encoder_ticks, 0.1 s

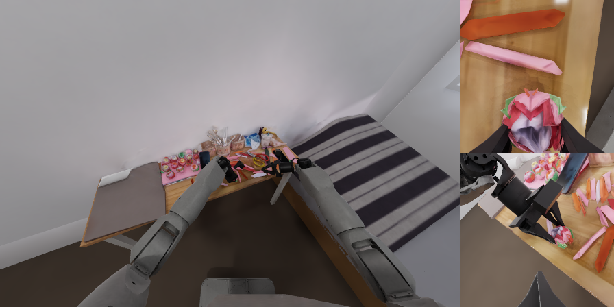R joints -21 -26 18 73 -22 -34 73, 627 -134 172, 10 94 -31, 80 -26 -53, 0. L joints 29 15 -37 -70 -25 49 60, 649 37 42, 15 -33 -93, -88 -48 3, 36. Torso joints -240. Base. Camera 158 59 797, 69 0 -73, 0 -100 1
1809,1752,2254,2873,1803,1657,2877,0,2381,2222,1627,1253,1768,2607,2729,36,-240,0,0,2048

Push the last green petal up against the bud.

1809,1743,2258,2874,1783,1657,2876,0,2385,2202,1655,1270,1722,2606,2750,35,-240,0,0,2048
